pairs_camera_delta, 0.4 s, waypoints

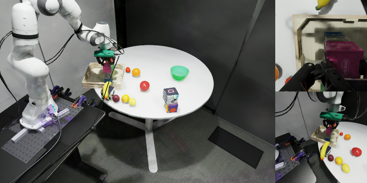R -230 -181 1566, 0 76 65, -100 -4 4, 48. Camera 1039, 1 -76 -65

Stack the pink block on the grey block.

position x=+0 y=+0 z=+0 rotation rx=+0.0 ry=+0.1 rz=+0.1 grip=+24
